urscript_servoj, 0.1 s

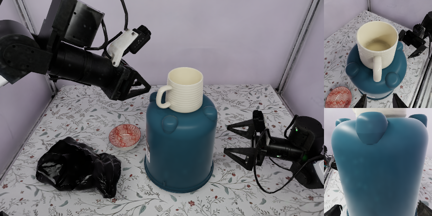R joints 15 80 17 58 -58 -2, 254 -181 176, 30 95 -4, 95 -30 -2, 94. L joints -53 87 106 -55 4 -1, 235 60 379, 44 -68 -58, -83 -56 3, 32. Camera -172 4 651, 77 2 -64, 1 -100 -1
servoj([0.2673, 1.3932, 0.3006, 1.0206, -1.0114, -0.0305]) # right
rq_move(0) # right
servoj([-0.9255, 1.5228, 1.8511, -0.9577, 0.0619, -0.0122]) # left
rq_move(168) # left

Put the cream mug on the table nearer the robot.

servoj([-0.9525, 1.5657, 1.8899, -0.9811, -0.0030, -0.0253]) # left
